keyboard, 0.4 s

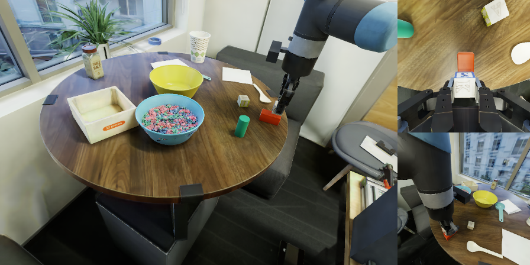R 272 326 516, 1 100 0, 36 0 93, 27. Camera 392, 6 66 75, 100 -10 0

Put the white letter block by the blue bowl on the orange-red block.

> d1 x27
